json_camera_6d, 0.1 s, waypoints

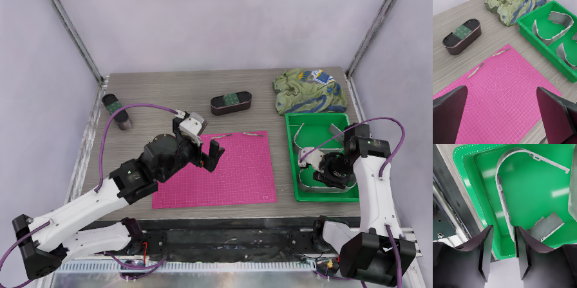R 355 112 869, -22 34 91, 24 -89 39, 29. L -21 -9 776, 63 -52 58, 77 51 -37, 87. Camera 962, -3 -49 -87
{"right": {"position": [0.355, 0.112, 0.869], "rotation": [-0.944, -0.309, -0.118, 0.242, -0.889, 0.388], "gripper": 0.029}, "left": {"position": [-0.021, -0.009, 0.776], "rotation": [0.099, -0.680, -0.726, 0.772, 0.513, -0.375], "gripper": 0.087}}

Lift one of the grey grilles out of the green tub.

{"right": {"position": [0.367, 0.125, 0.875], "rotation": [-0.980, -0.174, -0.098, 0.116, -0.896, 0.430], "gripper": 0.028}, "left": {"position": [-0.021, -0.009, 0.776], "rotation": [0.099, -0.680, -0.726, 0.772, 0.513, -0.375], "gripper": 0.087}}
